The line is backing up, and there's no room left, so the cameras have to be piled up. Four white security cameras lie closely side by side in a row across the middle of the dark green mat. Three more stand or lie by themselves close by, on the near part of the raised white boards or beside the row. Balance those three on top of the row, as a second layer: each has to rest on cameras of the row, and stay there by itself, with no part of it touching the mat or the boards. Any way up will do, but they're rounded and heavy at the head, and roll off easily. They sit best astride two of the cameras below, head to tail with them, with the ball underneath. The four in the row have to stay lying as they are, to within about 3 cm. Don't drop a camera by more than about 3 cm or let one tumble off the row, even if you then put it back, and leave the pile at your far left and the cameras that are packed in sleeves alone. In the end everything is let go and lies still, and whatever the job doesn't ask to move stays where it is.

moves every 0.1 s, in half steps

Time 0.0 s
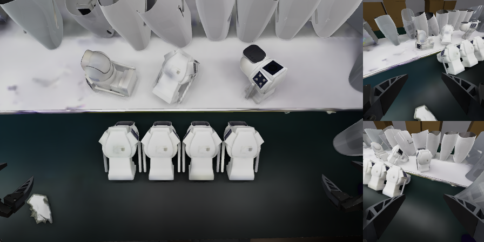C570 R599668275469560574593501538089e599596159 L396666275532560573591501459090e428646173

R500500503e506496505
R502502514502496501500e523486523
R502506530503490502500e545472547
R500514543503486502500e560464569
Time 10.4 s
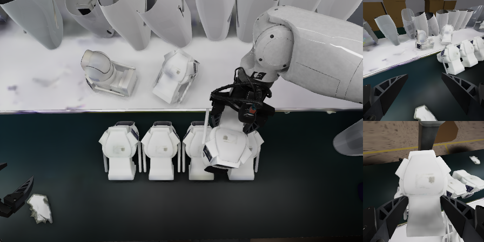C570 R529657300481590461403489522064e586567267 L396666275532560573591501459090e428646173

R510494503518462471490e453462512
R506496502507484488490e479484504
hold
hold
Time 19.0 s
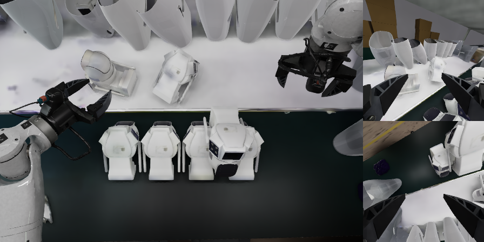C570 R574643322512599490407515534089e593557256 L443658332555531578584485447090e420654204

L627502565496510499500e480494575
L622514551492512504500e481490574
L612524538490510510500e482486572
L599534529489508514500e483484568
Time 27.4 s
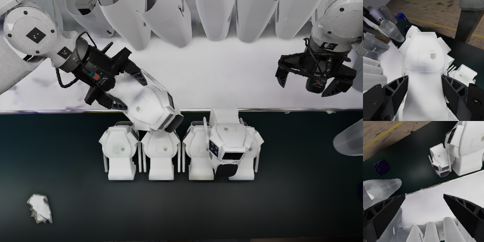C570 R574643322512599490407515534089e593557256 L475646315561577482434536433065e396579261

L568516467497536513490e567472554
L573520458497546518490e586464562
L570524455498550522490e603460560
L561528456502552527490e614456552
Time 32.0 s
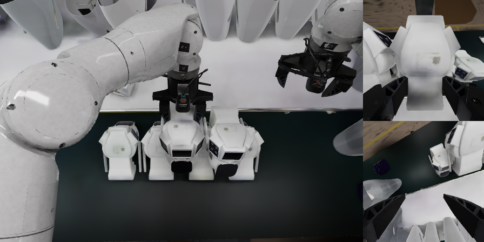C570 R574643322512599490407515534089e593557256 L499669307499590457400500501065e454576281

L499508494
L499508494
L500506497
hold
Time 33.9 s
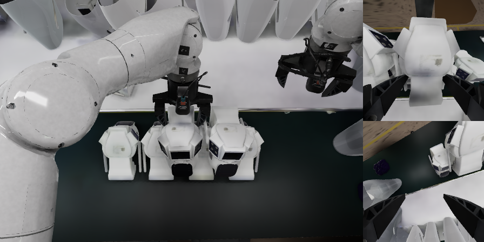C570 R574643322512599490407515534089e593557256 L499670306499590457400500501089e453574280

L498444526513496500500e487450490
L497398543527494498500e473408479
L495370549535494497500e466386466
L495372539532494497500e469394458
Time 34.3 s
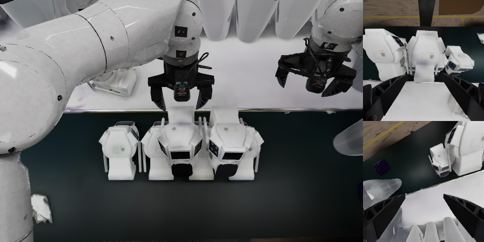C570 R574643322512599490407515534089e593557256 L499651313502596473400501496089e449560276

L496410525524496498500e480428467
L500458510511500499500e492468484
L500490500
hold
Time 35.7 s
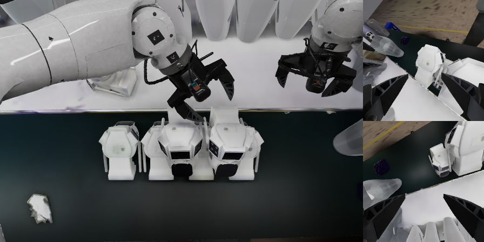C570 R574643322512599490407515534089e593557256 L520644308555579473422537450089e431561275

L550480526465426450500e414562494
L522482547465422457500e410564486
L491494561464420465500e412566477
L461508571466418472500e413564468
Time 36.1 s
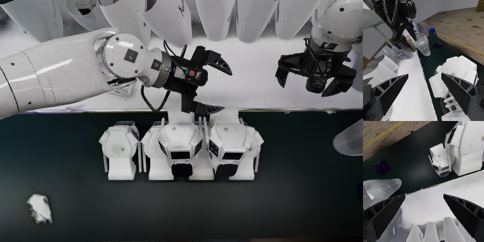C570 R574643322512599490407515534089e593557256 L525641321586550504485535407089e412575272

L433528567466422482500e418560459
L412542556467426490500e424556454
L397554542470432497500e431550449
L390560524472440501500e439542448
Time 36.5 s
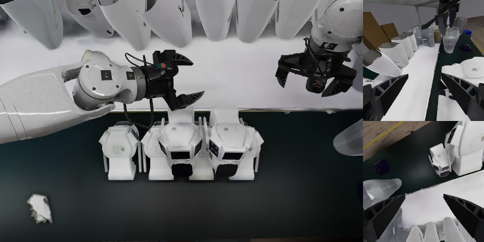C570 R574643322512599490407515534089e593557256 L510648332579550536532516407089e398585264

L393562511474448505500e449534448
L402558495478456508500e458528453
L419548488484466508500e466522459
L441536485486478505500e476514469
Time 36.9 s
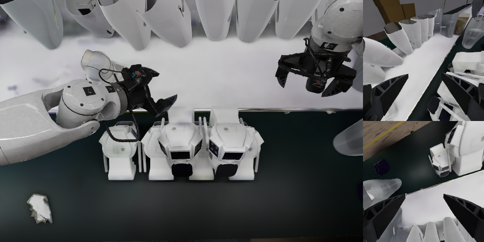C570 R574643322512599490407515534089e593557256 L488660332561561551562505421089e389590254

L465522490490488503500e486508482
L487508497496496502500e495504494
hold
hold
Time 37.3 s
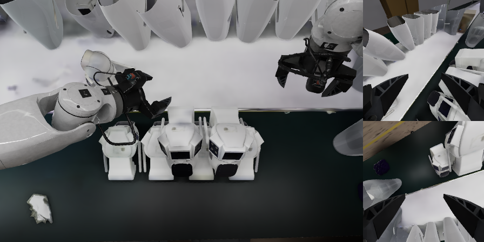C570 R574643322512599490407515534089e593557256 L485662332558563552564503423089e388591252

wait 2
L499502507500496500500e502502504
L500504530501488496500e512504514
L498508562501478493500e522506530
L493518588501468493500e537510544
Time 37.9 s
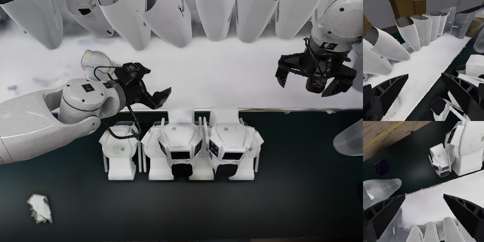C570 R574643322512599490407515534089e593557256 L484663341553561559574501432089e391592256

L488522607501458493500e551512555
L478530617501448493500e563516559
L467534621501438493500e575520563
L457544611499432494500e588522563
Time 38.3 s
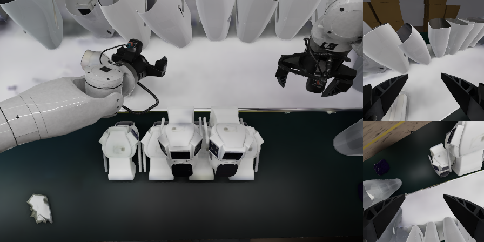C570 R574643322512599490407515534089e593557256 L476668366527557577595497470089e404596268

L452546592495426496500e597522557
L448550564492422497500e605524551
L454548533492422497500e609524542
L460550499490422497500e611524533
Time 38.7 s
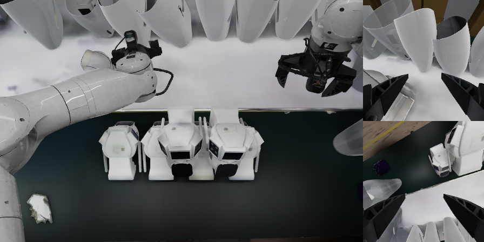C570 R574643322512599490407515534089e593557256 L462678377481562576595494529089e425600277

L474548468485424496500e610522522
L491544440484428495500e604520512
L509538423484436495500e595518505
L522532419484446495500e584514499
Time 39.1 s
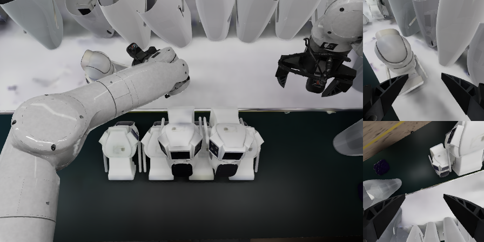C570 R574643322512599490407515534089e593557256 L459687364449571549567497574089e444604280

L529524426485456493500e569512495
L528516441488468496500e552508495
L519510462492480497500e531506496
L511504486498494499500e512502497
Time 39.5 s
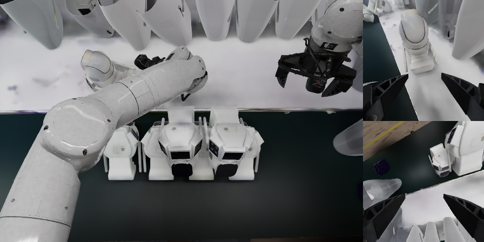C570 R574643322512599490407515534089e593557256 L463690354443576532551501586089e453605279

hold
hold
hold
hold
L491506505
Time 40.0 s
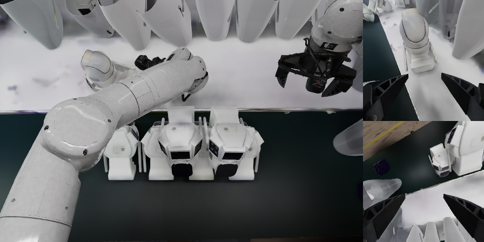C570 R574643322512599490407515534089e593557256 L464690354443576533551501586089e454606279

L483514509500498500500
L477520510
L480522510
L490516503
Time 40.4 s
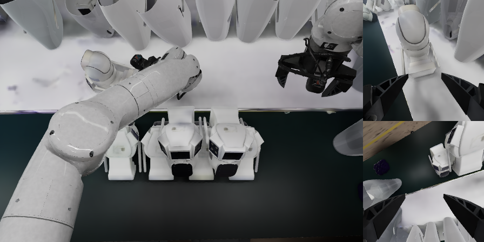C570 R574643322512599490407515534089e593557256 L460693356443575532550501587089e454608279

L486514502
L482514504
L475518506
L479514504
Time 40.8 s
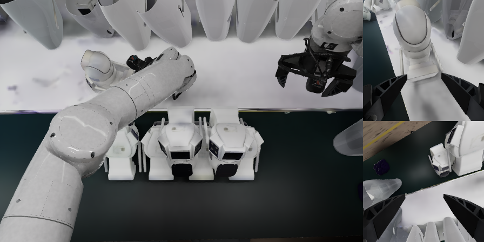C570 R574643322512599490407515534089e593557256 L456696357443576532550501587089e454610278

L480512503
L479512507
L478510506
L482508504
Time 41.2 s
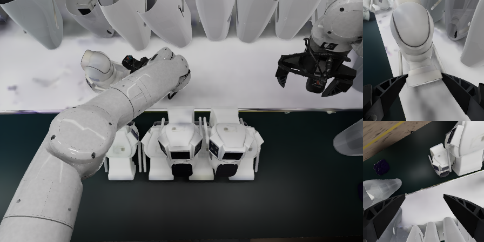C570 R574643322512599490407515534089e593557256 L453698358443575532550501587089e452610278

L489506494498504499500
L491504485498508499500
L488500483500514500500
L485496483500518500500
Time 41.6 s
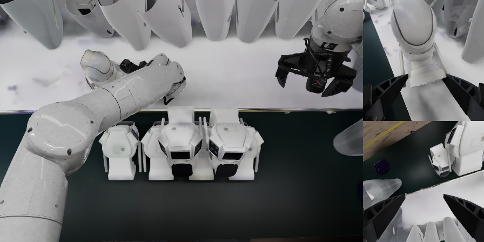C570 R574643322512599490407515534089e593557256 L452699355446576536557501582089e444608279

L484498478500520500500
L483498477502522501500
L487498485500514500500
L487498485500512500500
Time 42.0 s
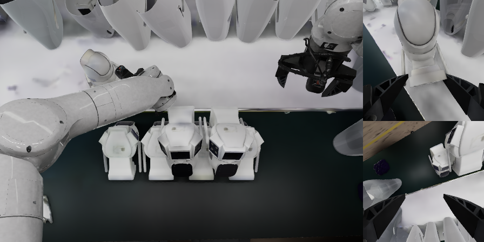C570 R574643322512599490407515534089e593557256 L449698351451576543567500575089e433604279

L486498482502516501500e461474498
L486500482500510500500e471478498
L482498484500512500500
L481498483500518500500
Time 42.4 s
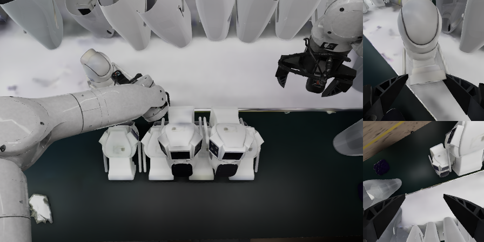C570 R574643322512599490407515534089e593557256 L447698348457576548574500567089e426600278

L482500484500512500500
L480500487500516500500
L479498488500524500500
L477500487500516500500
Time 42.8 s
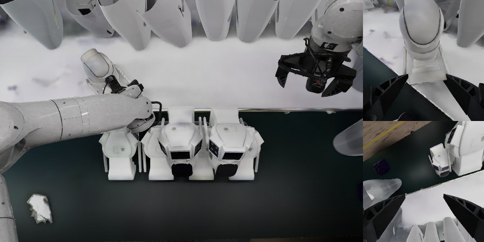C570 R574643322512599490407515534089e593557256 L444698345464576554583500556089e417597275

L477498490502520501500
L476498492502530501500
L475500490499520502500
L473500492499520502500
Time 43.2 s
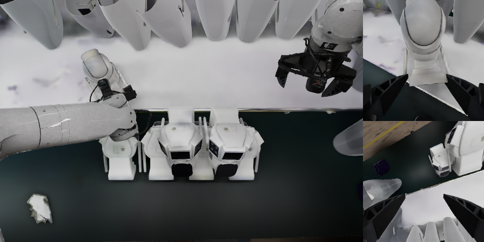C570 R574643322512599490407515534089e593557256 L441698344473576559591500541089e410594272

L476498494500532500500
L474498495500520500500
L470498497500518500500
L476498499500532500500
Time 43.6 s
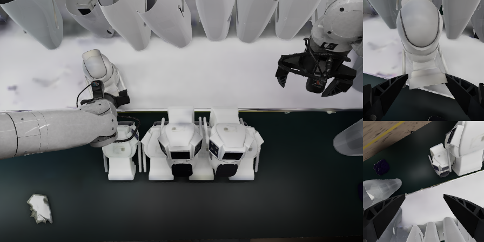C570 R574643322512599490407515534089e593557256 L437698343486576563598499522089e403591267

L472500496502520501500
L471498498502518501500
L478500498500530500500
L473498499500520500500
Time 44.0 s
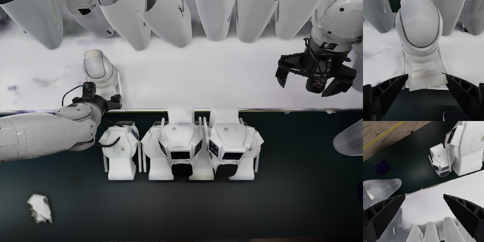C570 R574643322512599490407515534089e593557256 L434699342498576565600499505090e397588263

L470498502502520501500
L472498504502530501500
L470500502500518503500
L469498507500518503500
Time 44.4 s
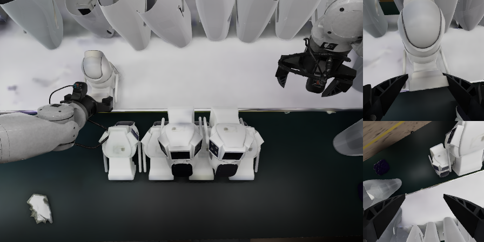C570 R574643322512599490407515534089e593557256 L429699342509576565599499487090e393586259

L475498506500532500500
L469498507502518501500
L470498510500516503500
L481500508500528500500
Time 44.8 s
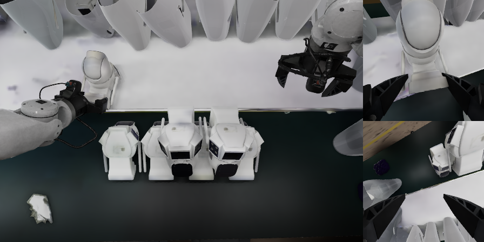C570 R574643322512599490407515534089e593557256 L426698343522576561595498468090e391586257

L474498510502520501500
L480492497510506500500
L493482487519502495500
L496482476519500492500
